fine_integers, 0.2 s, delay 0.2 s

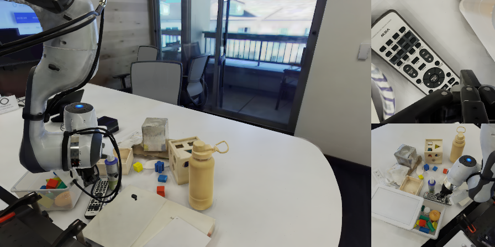R 382 94 98, 8 29 -95, 11 95 30, 0. Camera 7 -536 648, 78 45 -44, 50 -87 -1
38208,9432,9795,1903,30404,4611,0

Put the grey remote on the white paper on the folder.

40778,7137,9891,-7195,28812,3528,0
